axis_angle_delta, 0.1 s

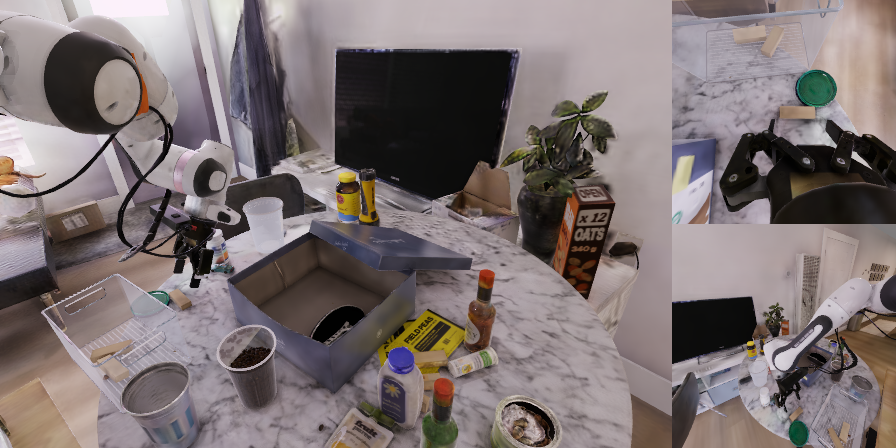R 463 365 51, -49 4 -87, 9 100 -1, 87. Camera 160 -420 578, 66 59 -47, 64 -77 -7

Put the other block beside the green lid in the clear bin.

position: -1.0 0.1 -2.1; rotation: 0.70 0.69 -0.18 0.3; gripper: 8.7
